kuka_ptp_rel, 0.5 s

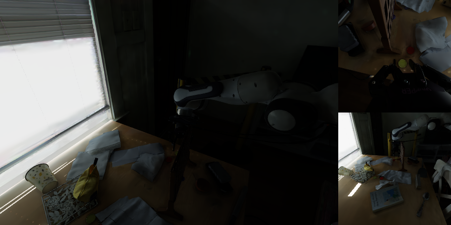R joints 1 65 -7 -56 35 97 45, 685 88 29, -30 50 -81, 87 50 -2, 51. Camera 292 589 668, 58 -61 -54, -72 -70 2

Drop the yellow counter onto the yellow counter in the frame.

PTP_REL {A1 -0.05, A2 1.42, A3 0.12, A4 0.95, A5 0.17, A6 0.37, A7 -0.10}
GRIP(43.5)
